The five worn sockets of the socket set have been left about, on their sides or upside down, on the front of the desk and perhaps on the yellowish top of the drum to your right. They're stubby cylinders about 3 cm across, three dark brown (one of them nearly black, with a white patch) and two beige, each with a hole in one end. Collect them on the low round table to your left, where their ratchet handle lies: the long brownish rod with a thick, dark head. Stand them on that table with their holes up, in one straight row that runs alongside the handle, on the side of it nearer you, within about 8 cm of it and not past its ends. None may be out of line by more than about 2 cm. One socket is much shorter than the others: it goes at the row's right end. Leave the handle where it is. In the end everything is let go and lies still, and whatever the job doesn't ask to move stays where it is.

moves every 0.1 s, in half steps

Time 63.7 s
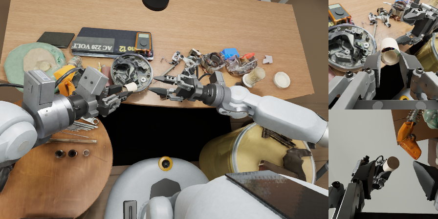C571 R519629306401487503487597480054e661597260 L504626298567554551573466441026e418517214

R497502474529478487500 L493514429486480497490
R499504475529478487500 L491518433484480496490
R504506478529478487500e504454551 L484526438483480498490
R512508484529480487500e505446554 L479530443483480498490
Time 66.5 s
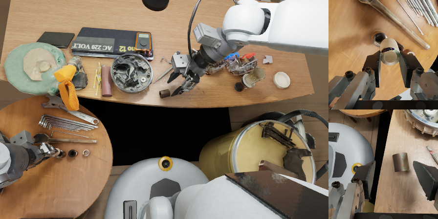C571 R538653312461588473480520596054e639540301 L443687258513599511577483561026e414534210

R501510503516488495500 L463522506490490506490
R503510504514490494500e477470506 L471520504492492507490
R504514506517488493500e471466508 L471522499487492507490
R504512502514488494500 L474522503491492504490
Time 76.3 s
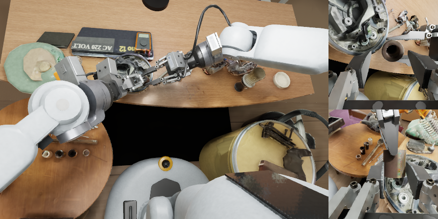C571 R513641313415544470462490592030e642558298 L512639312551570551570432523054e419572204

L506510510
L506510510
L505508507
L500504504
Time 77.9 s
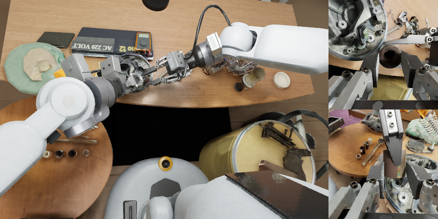C571 R513641313415544470462490592030e642558298 L514640314551570551570432523030e421578206

R500500500500500500526
R500500500500500500526 L500498500
R502498501500500500520 L499496497
R504498502500500500506 L497496496
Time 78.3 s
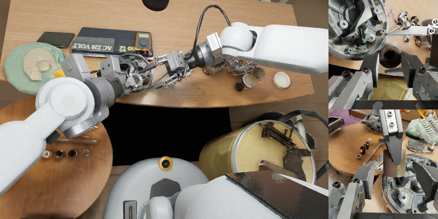C571 R513641313415544470462490592054e642558298 L514641314550570551570433523030e420576206

R508496502 L493486492
R509494504 L487478485
R519490507 L478472467
R527484509 L473472451
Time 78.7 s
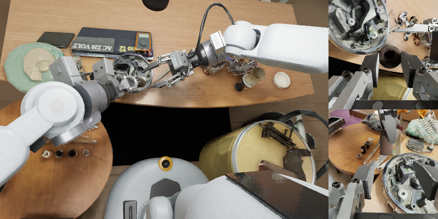C571 R515640313415544470462490592054e643557298 L510637311550569551570432523030e417566204

R532480512 L475484438498502499490
R530478511 L480496432
R529476510 L477510429496500500490
R529476510e527494487 L477516426e526384542
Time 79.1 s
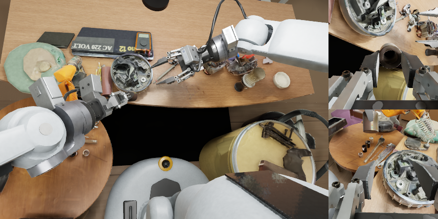C571 R522636316415544470462490592054e649554296 L504636297551569551569432524030e416523215

R527474509e528496485 L473518433496498500490e523422525
R526474511 L470522438
R527476509 L465526445496498503490
R528474512 L460530451496496504490
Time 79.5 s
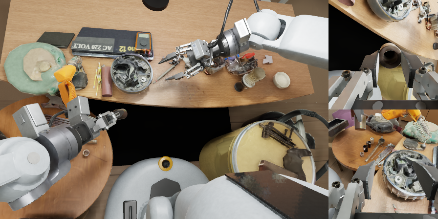C571 R528631318415544470462490592054e654552293 L497640285550571550569433526030e420511219

R529474510 L456532458496496504490
R529476510 L450536462494496504490
R522480509 L444536468494496504490
R519484507 L442538473496496504490
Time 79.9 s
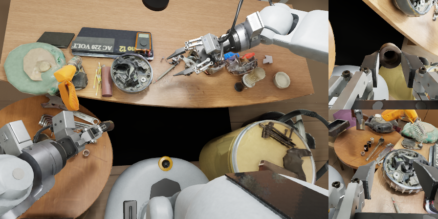C571 R533626320415544470462490592054e657550291 L488647277547574548570436531030e421510221

R510490503 L440538477495496506490
R504496502 L439540479494494508490
L441540480494494508490
L443538480492494507490
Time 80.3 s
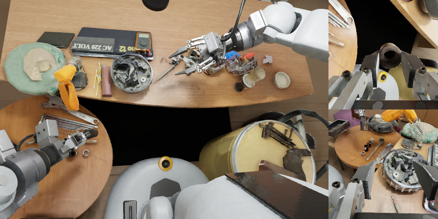C571 R534626320415544470462490592054e658549291 L475655272541579546572441536030e420511221

L442538482492494507490
L441540484494494508490
L439540483491492509490
L438540485490492511490
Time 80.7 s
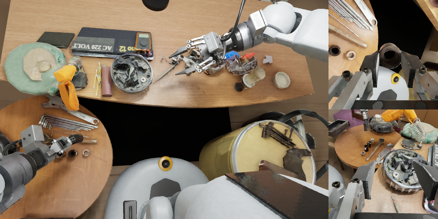C571 R534626320415544470462490592054e658549291 L464663269534584543574448543030e420513221

L440538486490492511490
L440538486490492511490
L439538488491492513490
L441538489489490513490
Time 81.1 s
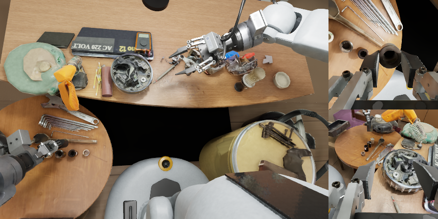C571 R534626320415544470462490592054e658549291 L451671265524589538575458551030e418517221

L443538489489490513490
L440538490489490513490
L441538489488490514490
L438538489488490516490
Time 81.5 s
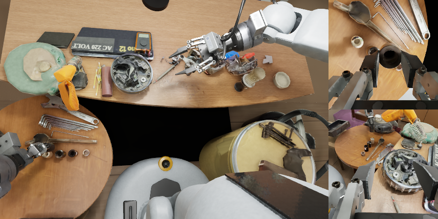C571 R534626320415544470462490592054e658549291 L439679262512594532575471560030e417521219

L443538489488488514490
L443538489488488516490
L444540488487488518490
L445542490487488518490
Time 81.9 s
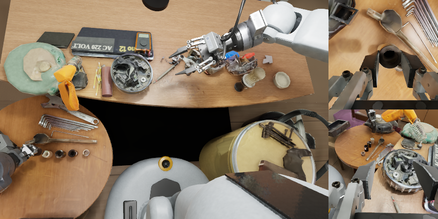C571 R534626320415544470462490592054e658549291 L428686260499597524572484567030e415528216

L451548491487488518490
L458548495489488517490
L477532497493492510490
L490530502497496505490
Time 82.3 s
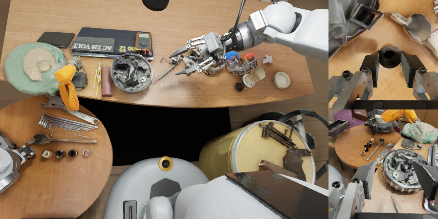C571 R534626320415544470462490592054e658549291 L420696257486598514568499573030e414543208

L494532508500498504490
L499534502499496502490
L496526504
L495516506499498502490
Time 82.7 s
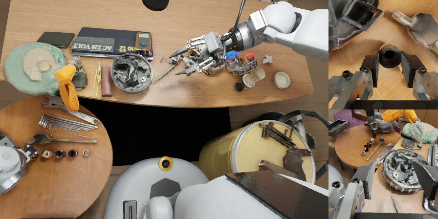C571 R534626320415544470462490592054e658549291 L420702257485598513567501574030e415552203

L496512504
L497512505
L499514502
L497514501
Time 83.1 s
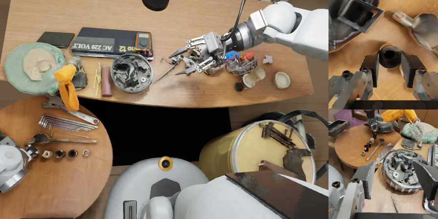C571 R534626320415544470462490592054e658549291 L420705258484598513567501575030e415556202

L499514502
L497512501
L500508500
hold
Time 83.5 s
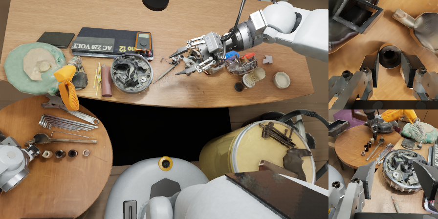C571 R534626320415544470462490592054e658549291 L420707258484598513567501575030e416558201

hold
hold
hold
L500498500500500500526
L500498500500500500526
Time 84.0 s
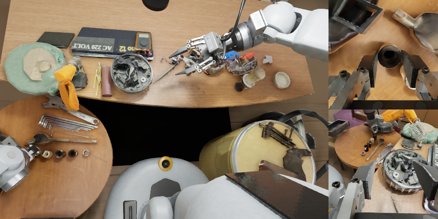C571 R534626320415544470462490592054e658549291 L420707258484598513567501575042e416558201

L500494500500500500519
L500492500500500500505
L503482499
L503474499
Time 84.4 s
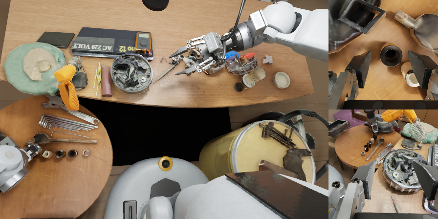C571 R534626320415544470462490592054e658549291 L419704257484598512566502575054e415554202

L506450501
L509430500
L512422499
L514424494
